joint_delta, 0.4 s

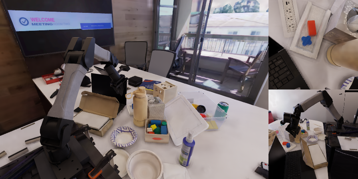R joints 31 136 111 -50 24 36, 438 212 186, 42 -23 -88, -18 -97 17, 47. Camera -31 -405 592, 63 64 -44, 70 -71 -2

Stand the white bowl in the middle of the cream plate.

R462334389433498441499
